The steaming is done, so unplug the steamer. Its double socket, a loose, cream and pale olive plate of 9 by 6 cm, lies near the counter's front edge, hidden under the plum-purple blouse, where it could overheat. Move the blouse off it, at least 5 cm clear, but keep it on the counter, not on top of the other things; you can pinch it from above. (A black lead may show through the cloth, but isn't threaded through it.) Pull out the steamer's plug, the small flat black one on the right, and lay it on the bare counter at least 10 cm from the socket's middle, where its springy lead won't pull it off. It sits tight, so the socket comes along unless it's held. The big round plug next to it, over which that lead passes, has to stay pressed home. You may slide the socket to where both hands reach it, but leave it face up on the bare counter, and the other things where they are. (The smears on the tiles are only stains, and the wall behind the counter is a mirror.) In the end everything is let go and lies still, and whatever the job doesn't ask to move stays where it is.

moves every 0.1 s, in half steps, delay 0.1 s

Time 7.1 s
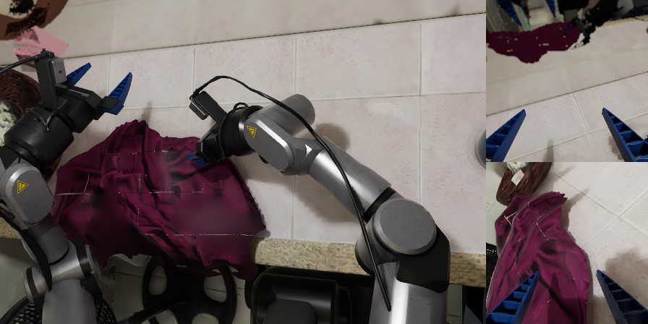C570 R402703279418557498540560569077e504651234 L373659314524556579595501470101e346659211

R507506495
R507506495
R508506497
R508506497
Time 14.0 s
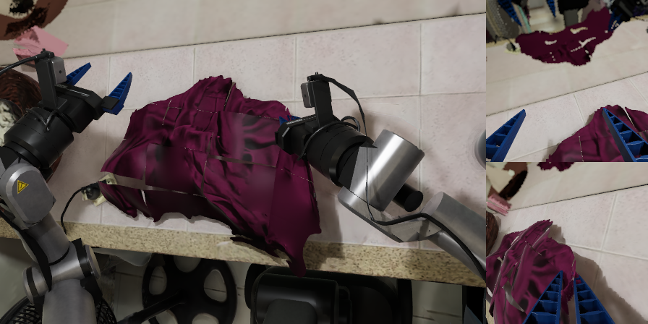C570 R456691289438562548578556528012e548650213 L373659314524556579595501470101e346659211

R512498501e507500491
hold
hold
hold
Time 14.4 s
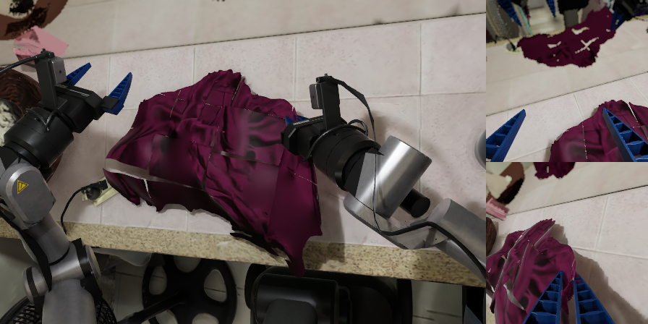C570 R458691289440562550579556526012e549650211 L373659314524556579595501470101e346659211

hold
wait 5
R505506506502502500490e495516493
R523522522504514502490e481554474
R552548536504530502490e466592446
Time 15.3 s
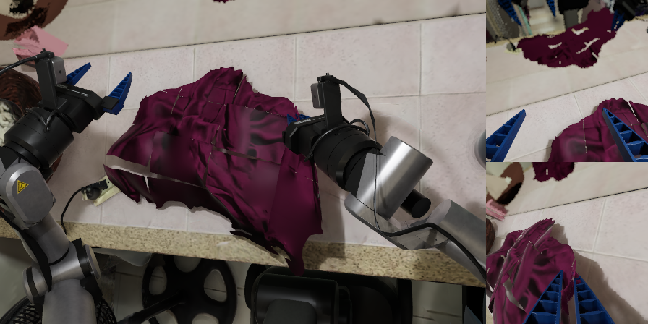C570 R460691291441561553580555525012e548653208 L373659314524556579595501470101e346659211

R592576534498542500490e453606423
R615590517492546499490e452592415
R595574501490534499490e466560435
R544538495494516499490e485524472
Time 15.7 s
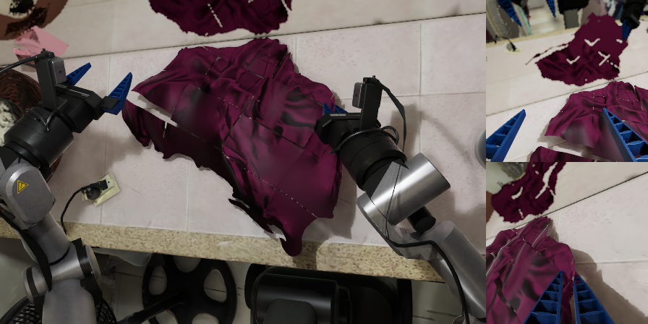C570 R477705297458562566584554503012e541670196 L373659314524556579595501470101e346659211

R514512498
R504506500
R502506500
R502506500
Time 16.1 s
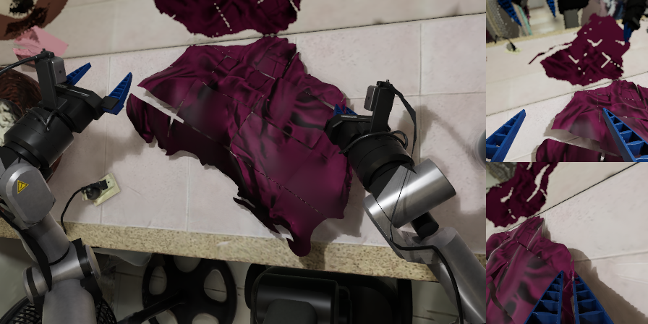C570 R481707297461563567584554499011e539672193 L373659314524556579595501470101e346659211

R502506500
R502504500
R502504500
R502504500
hold
R502504500498500500540
R502504500498500500540
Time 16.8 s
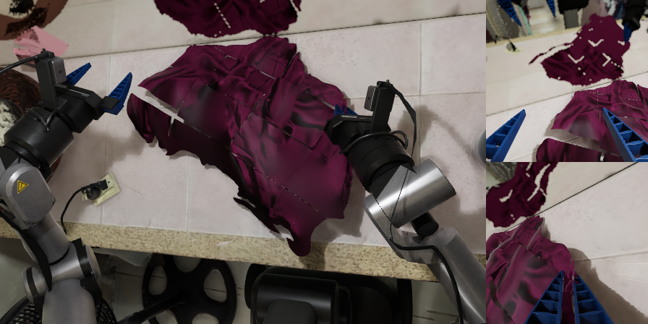C570 R481708297462563567585553498015e539672193 L373659314524556579595501470101e346659211

R498500500500500500540
R496496500502498502534
R494496501500498502520
R498498500500500500509
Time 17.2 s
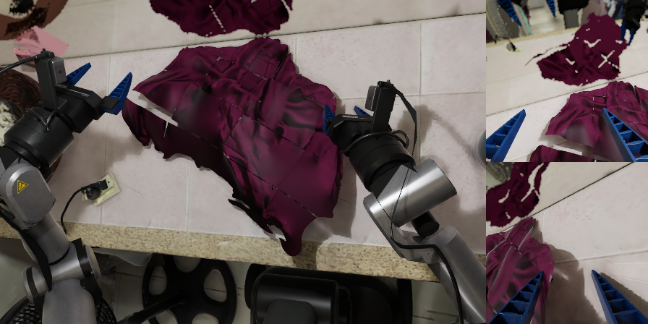C570 R481708296461564567585553498067e539672193 L373659314524556579595501470101e346659211

hold
hold
hold
hold
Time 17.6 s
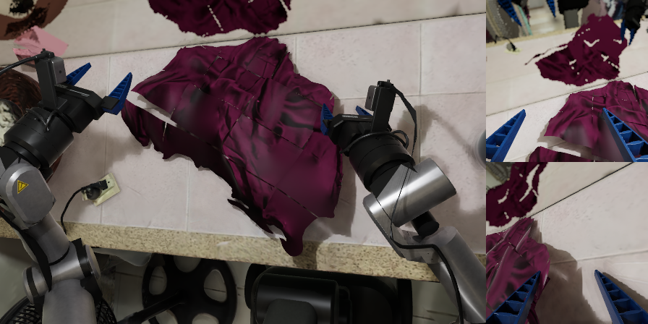C570 R481708297462564567585553498072e540672193 L373659314524556579595501470101e346659211

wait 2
R505488489
R512478479
R520466463500498500486
R521458455500498500486e514500464
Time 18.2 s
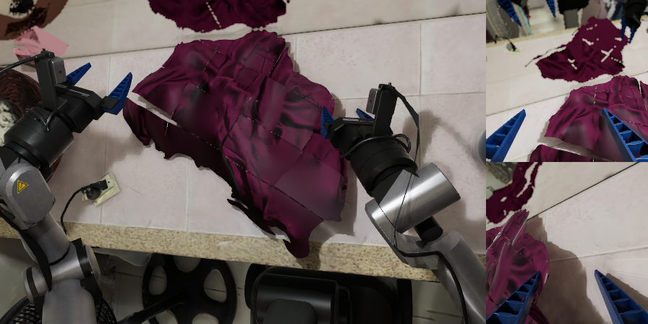C570 R482705293461563567584554499069e541672191 L373659314524556579595501470101e346659211

R501442454504490496492e507502475
R475428455506484497500
R465420456509480495500
R467422459509478493500
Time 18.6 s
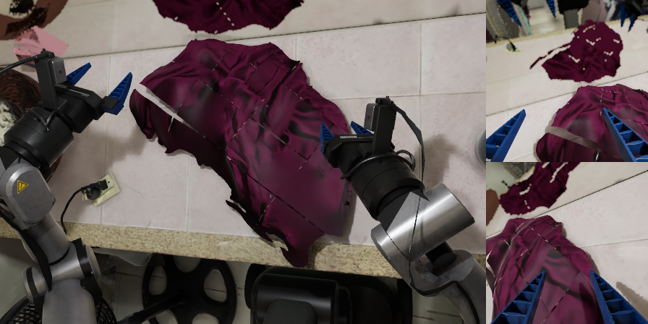C570 R480692284456562565585552508059e544670188 L373659314524556579595501470101e346659211

R463422460509478495500
R465420460509478495500e515476528
R481454476506488495500
R498484496
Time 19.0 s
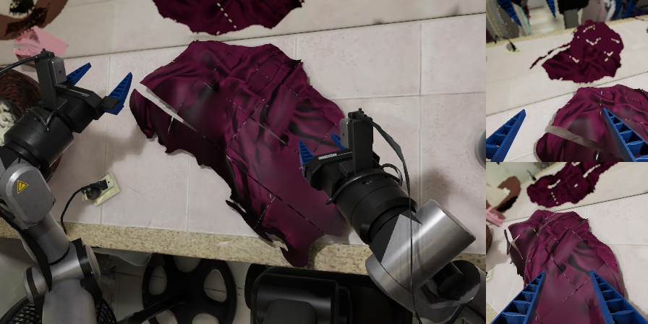C570 R473677275449560561584548523059e548666192 L373659314524556579595501470101e346659211

hold
hold
hold
L484510482496506502476
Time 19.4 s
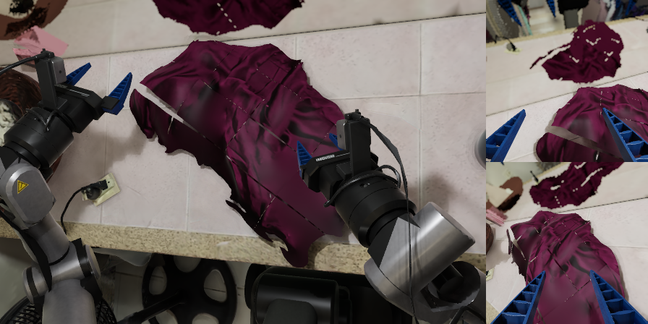C570 R473676275449560562585547524059e548665192 L373659314524556579595501470101e346659211

L468520463494512505476
L451526455493514505487e448474448
L450528451491516505500e443464442
L448530452491514507500
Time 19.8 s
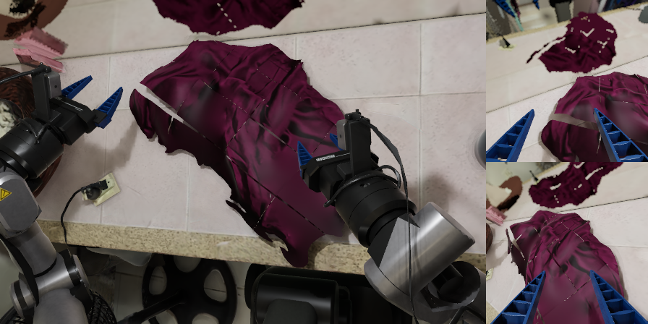C570 R473676275449560561585547524059e548665192 L368662307531560574592503460078e340657204

L450530451491514507500
L450528451491514505500e464466452
L452526453491514505500e462460452
L450530451491514507500
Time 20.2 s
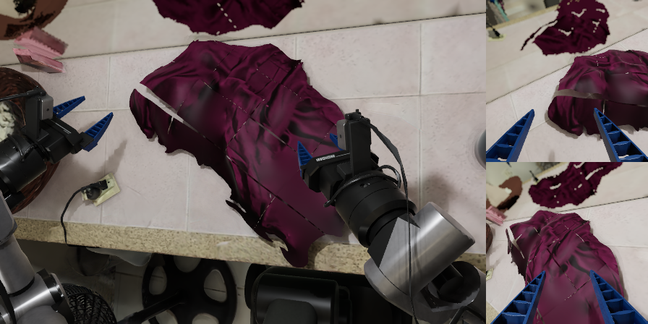C570 R473676275449560561585547524059e548665192 L359668297536565567586504449078e333651195

L450530449491514505500
L452526451491514505500e478466464
L452526453491514505500e476456465
L450530449491514507500
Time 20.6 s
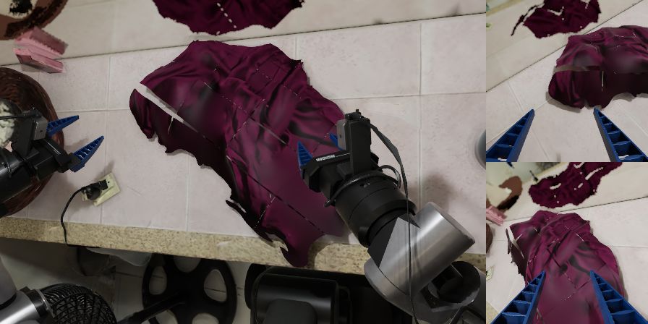C570 R473676275449560561585547524059e548665192 L349673288541570558579505439078e329646189

L454530451491514505500
L454526453491516505500
L452526451491516505500e486458480
L454524453493514505500e483452478
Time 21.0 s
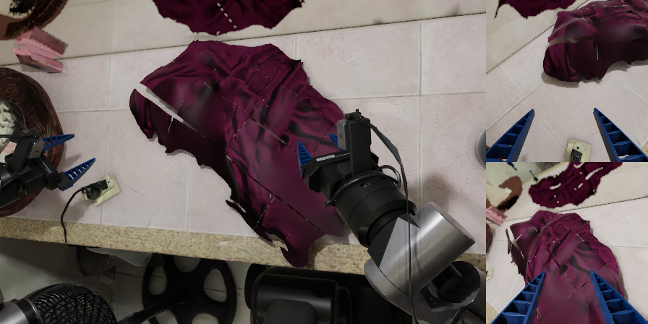C570 R473676275449560561585547524059e548665192 L340679278544576548570505429078e326641185

L452532449491512507500
L454532447489514507500
L456528451491514505500
L461534456492514503500e494470499
